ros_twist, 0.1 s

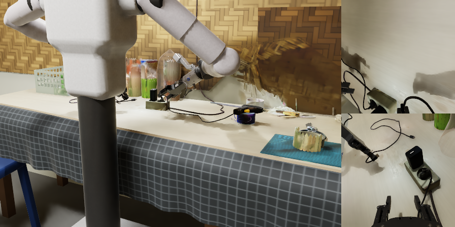R 419 -47 86, 11 81 -57, 89 -34 -31, 47. L 379 144 73, 31 -53 -78, -8 81 -58, 6. Camera -920 -738 408, 87 43 -26, 44 -90 0

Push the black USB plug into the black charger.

right_twist: {linear: {x: -0.080, y: -0.005, z: -0.014}, angular: {x: 0.20, y: 0.94, z: -0.35}}
right_gripper: {position: 0.048}
left_twist: {linear: {x: 0.015, y: -0.030, z: 0.022}, angular: {x: -0.59, y: 0.53, z: 0.78}}
left_gripper: {position: 0.000}
